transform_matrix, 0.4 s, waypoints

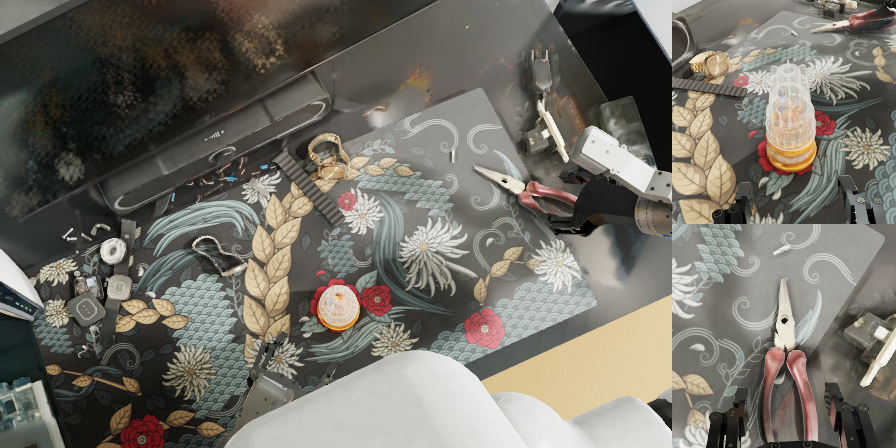R 275 -373 52, 50 39 -77, 62 -79 0, 57. L 213 18 69, 53 -74 -40, -81 -58 0, 65. Camera 106 20 1149, 22 -10 -97, -39 -92 0
right matrix: 0.606 0.619 0.500 0.275 0.479 -0.786 0.391 -0.373 0.635 0.003 -0.773 0.052; gripper: 0.057
left matrix: 0.238 -0.813 0.531 0.213 -0.326 -0.582 -0.744 0.018 0.915 0.004 -0.404 0.069; gripper: 0.065

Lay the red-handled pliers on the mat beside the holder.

right matrix: 0.599 0.621 0.506 0.298 0.476 -0.784 0.398 -0.357 0.644 0.002 -0.765 0.021; gripper: 0.056
left matrix: 0.238 -0.813 0.532 0.213 -0.326 -0.582 -0.745 0.018 0.915 0.004 -0.404 0.069; gripper: 0.066
